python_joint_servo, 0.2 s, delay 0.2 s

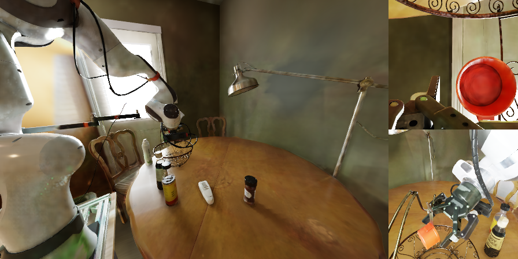R joints 62 1 -37 -137 102 140 -133, 495 346 252, 28 82 -50, -95 32 0, 88. Camera 221 -398 466, 52 81 -27, 83 -55 -6
arm.servo_j([1.080, 0.020, -0.642, -2.396, 1.779, 2.440, -2.321])
arm.gripper.move(0.088)

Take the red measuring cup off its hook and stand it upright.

arm.servo_j([1.082, 0.033, -0.636, -2.384, 1.776, 2.444, -2.309])
arm.gripper.move(0.034)
